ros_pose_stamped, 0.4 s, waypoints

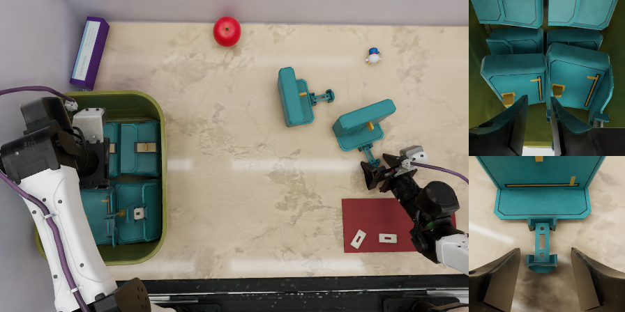R 391 -212 27, 84 30 -46, 33 -94 0, 62. L 334 460 169, 0 4 -100, 4 -100 -4, 22. Camera 307 199 870, 12 -4 -99, -1 -100 4
right_pose: {position: {x: 0.3906, y: -0.2121, z: 0.0270}, orientation: {x: -0.841, y: -0.143, z: -0.514, w: 0.089}}
right_gripper: {position: 0.0619}
left_pose: {position: {x: 0.3341, y: 0.4603, z: 0.1687}, orientation: {x: -1.000, y: -0.021, z: -0.002, w: 0.018}}
left_gripper: {position: 0.0221}

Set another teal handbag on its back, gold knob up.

right_pose: {position: {x: 0.3878, y: -0.2127, z: 0.0244}, orientation: {x: -0.842, y: -0.149, z: -0.510, w: 0.091}}
left_pose: {position: {x: 0.3393, y: 0.4549, z: 0.1989}, orientation: {x: -0.999, y: -0.017, z: -0.035, w: 0.027}}
left_gripper: {position: 0.0218}
